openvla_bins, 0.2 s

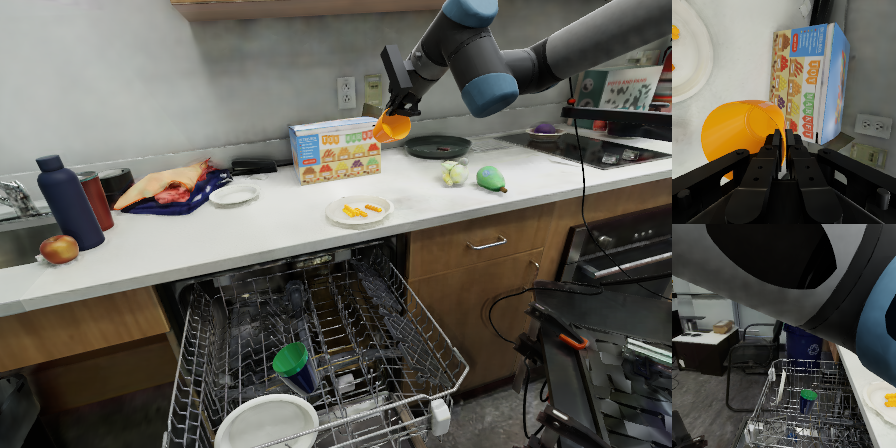R 133 -274 778, -28 23 93, -30 -94 14, 4. Camera 366, -7 -89 -45

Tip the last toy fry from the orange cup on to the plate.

130 132 137 119 131 123 0
